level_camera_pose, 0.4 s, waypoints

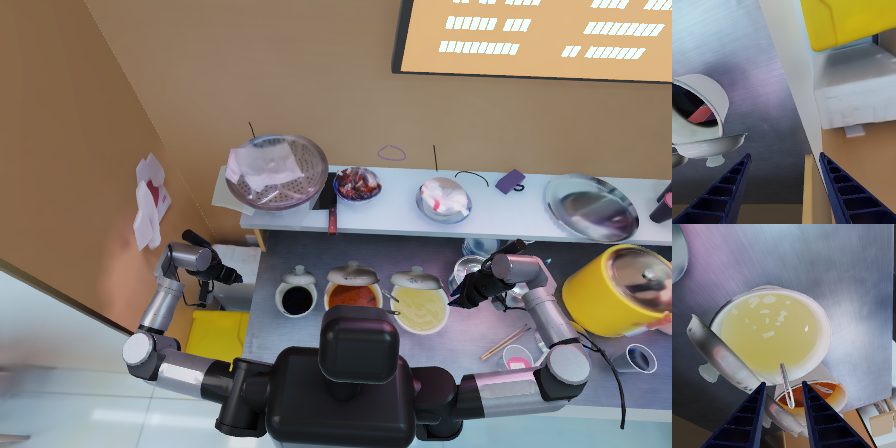R 397 1073 397, -27 96 1, -42 -11 -90, 34. L -353 1138 494, 21 97 11, -92 15 35, 63. Camera 1336, 1 84 54, 100 -1 0
R599768349473596501458489410034 L412784373521597511408515535063

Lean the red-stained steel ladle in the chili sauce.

R602768349470595501457487411034 L412784373521597512407516534064
